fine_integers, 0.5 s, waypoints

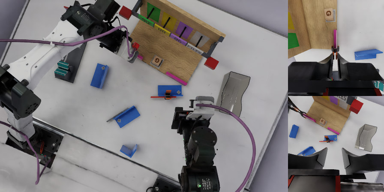R 323 -177 179, 73 28 -62, 36 -93 0, 54. L 450 117 88, 4 -55 -84, -98 13 -14, 15. Camera 288 -41 865, 3 1 -100, 39 -92 0
32264,-17691,17896,-26450,-4933,-12850,5356,44989,11735,8751,17504,-20895,6628,1489

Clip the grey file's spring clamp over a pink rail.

32257,-17698,17918,-26448,-4960,-12867,5416,45096,11971,8154,17543,-20948,6635,0
